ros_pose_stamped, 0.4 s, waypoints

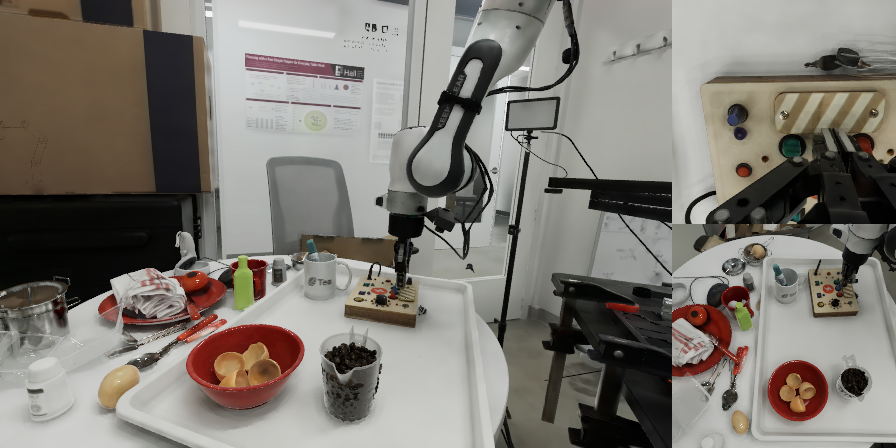R 496 -229 62, 0 -1 -100, -11 99 -1, 0. Camera 350 484 336, 39 -90 -19, -91 -41 2
pose: {position: {x: 0.4956, y: -0.2289, z: 0.0624}, orientation: {x: -0.054, y: 0.999, z: -0.004, w: 0.002}}
gripper: {position: 0.0000}

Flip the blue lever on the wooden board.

pose: {position: {x: 0.5005, y: -0.2267, z: 0.0565}, orientation: {x: -0.059, y: 0.998, z: 0.004, w: 0.000}}
